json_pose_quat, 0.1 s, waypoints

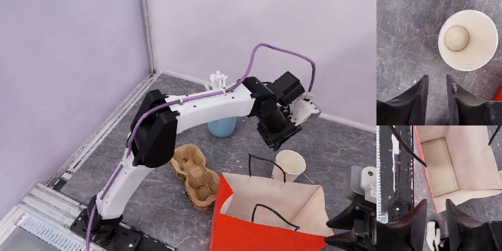R 121 -172 294, 5 77 -63, 100 -2 7, 27. L 397 -54 155, 35 -46 -81, -78 -63 2, 24. Camera -119 -2 733, 61 27 -74, 41 -91 0
{"right": {"position": [0.121, -0.172, 0.294], "rotation": [0.280, -0.634, -0.643, -0.326], "gripper": 0.027}, "left": {"position": [0.397, -0.054, 0.155], "rotation": [0.140, 0.860, -0.408, 0.272], "gripper": 0.024}}

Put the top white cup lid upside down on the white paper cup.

{"right": {"position": [0.132, -0.174, 0.307], "rotation": [0.292, -0.654, -0.598, -0.361], "gripper": 0.028}, "left": {"position": [0.401, -0.022, 0.154], "rotation": [0.121, 0.865, -0.384, 0.298], "gripper": 0.014}}
